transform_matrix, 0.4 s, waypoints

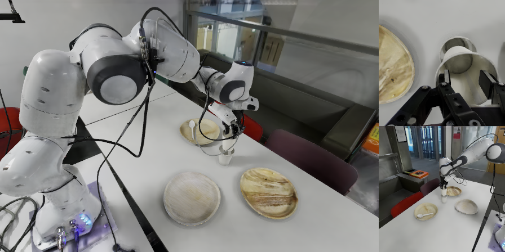R 658 -128 191, 1 -3 -100, 11 99 -3, 44. Camera 100 -523 765, 48 61 -63, 80 -60 3
matrix: -0.994 0.112 0.005 0.658 0.112 0.993 -0.030 -0.128 -0.009 -0.029 -1.000 0.191; gripper: 0.044

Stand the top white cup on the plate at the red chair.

matrix: -0.996 0.087 -0.006 0.651 0.087 0.996 0.000 -0.123 0.006 0.000 -1.000 0.200
